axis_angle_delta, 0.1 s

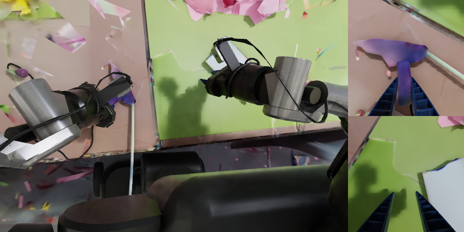R 314 -67 62, 34 23 -91, 56 -83 0, 40. L 239 230 14, 26 -36 -90, -81 -59 0, 24. Camera 135 204 721, 9 -23 -97, -3 -97 23

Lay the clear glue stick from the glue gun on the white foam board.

right position: 0.0 0.3 0.0; gripper: 4.0
left position: 1.1 -0.1 0.3; rotation: 0.29 0.00 0.96 0.4; gripper: 0.0
